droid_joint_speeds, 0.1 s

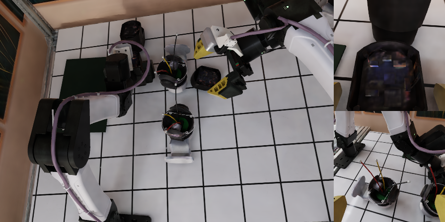R joints 30 124 125 -72 -65 -70, 330 49 256, -32 86 -40, 94 35 0, 90. L joints -2 113 51 24 -10 -8, 482 311 26, 78 13 -60, 17 -99 0, 91. Camera -10 -20 877, 36 22 -91, 8 -98 -20

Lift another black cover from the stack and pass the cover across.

[0.00, 0.00, 0.00, 0.00, 0.00, 0.00, 0.03, 0.00, 0.00, 0.00, 0.00, 0.00, 0.00, 0.01]
